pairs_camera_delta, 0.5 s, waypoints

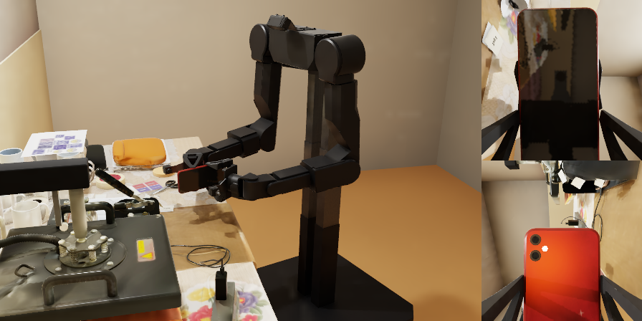R -155 58 1779, 7 35 -93, 2 93 35, 79. L -103 52 1790, -81 -19 55, 0 -94 -34, 84. Base. Camera 798, 0 -94 -34

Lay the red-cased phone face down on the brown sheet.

R: position x=+2 y=+0 z=-2 rotation rx=-0.5 ry=-0.2 rz=+0.6 grip=-13 | L: position x=+2 y=-2 z=+0 rotation rx=+0.8 ry=+0.3 rz=+0.5 grip=+16 | base forward=+0 left=+0 turn_left=-0.1
